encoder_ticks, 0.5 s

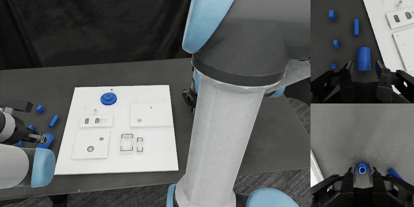R joints -197 -77 131 -143 -90 5, 449 -244 32, 0 0 -100, -36 -93 0, 23. L joints -190 -93 155 -177 -95 10, 371 301 75, 40 -15 -91, -36 -93 0, 44. Camera -130 2 726, 67 -10 -74, -15 -99 0
-188,1167,3533,419,1025,2101,23,-111,993,3808,40,967,2166,44

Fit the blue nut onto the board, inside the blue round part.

-189,1139,3523,456,1025,2101,0,-111,993,3808,40,967,2166,44
